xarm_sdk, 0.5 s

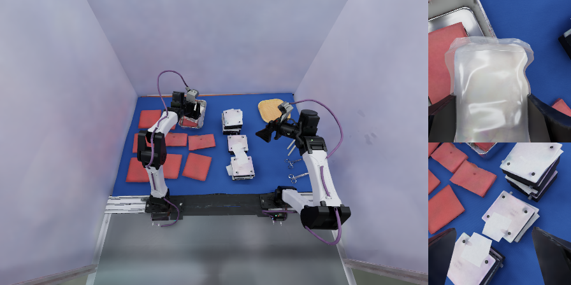R 284 -199 285, 62 69 -36, 62 -72 -31, 83. L 521 142 129, 64 -48 -60, -54 -83 9, 66. Camera -140 45 955, 47 -1 -88, -4 -100 0
right.set_servo_cartesian([284.2, -199.5, 285.2, -139.5, -62.0, 4.0])
right.set_gripper_position(812)
left.set_servo_cartesian([521.2, 141.9, 128.6, 171.8, -52.3, -26.6])
left.set_gripper_position(649)

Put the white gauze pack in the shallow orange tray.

right.set_servo_cartesian([304.1, -150.4, 283.8, -124.1, -48.6, -13.7])
right.set_gripper_position(745)
left.set_servo_cartesian([448.1, 107.9, 190.5, 171.2, -60.6, -44.2])
left.set_gripper_position(397)
